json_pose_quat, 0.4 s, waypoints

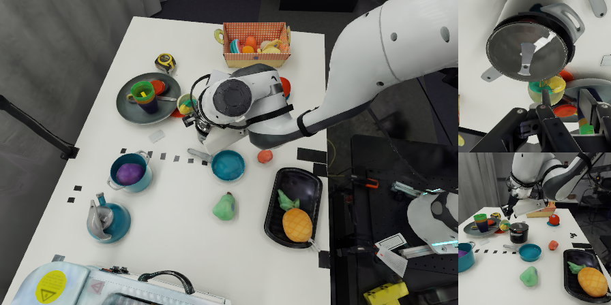R 722 -187 167, 35 -42 -84, 76 65 -1, 38. Camera 563 245 832, 7 -43 -90, -99 -16 0
{"arm": {"position": [0.722, -0.187, 0.167], "rotation": [0.254, 0.398, 0.873, -0.123], "gripper": 0.038}}

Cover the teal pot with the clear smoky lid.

{"arm": {"position": [0.685, -0.198, 0.174], "rotation": [0.258, 0.441, 0.849, -0.133]}}
